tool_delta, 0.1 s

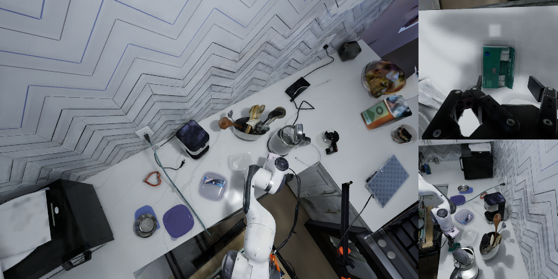R 335 1279 184, 0 100 0, -89 0 -45, 74. Camera 1348, 0 95 30, 100 0 0

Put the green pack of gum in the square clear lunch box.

R498499503500501500501
